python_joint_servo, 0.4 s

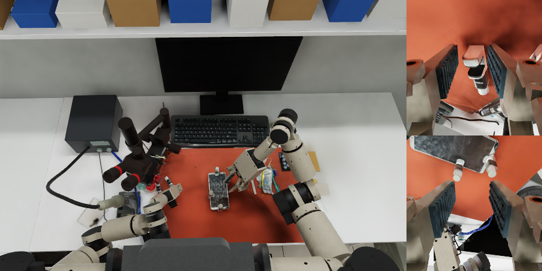R joints 162 -103 66 64 -124 122 122, 325 -141 169, -18 40 -90, -91 -42 0, 32. L joints 51 111 -19 -88 -8 105 78, 354 75 24, 44 -13 -89, -35 88 -30, 28. Camera 7 -23 1190, 45 -2 -89, -3 -100 1
right.servo_j([2.819, -1.806, 1.147, 1.124, -2.168, 2.130, 2.133])
right.gripper.move(0.032)
left.servo_j([0.890, 1.944, -0.331, -1.535, -0.136, 1.830, 1.362])
left.gripper.move(0.028)

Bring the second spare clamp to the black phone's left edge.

left.servo_j([0.879, 1.919, -0.304, -1.548, -0.144, 1.814, 1.339])
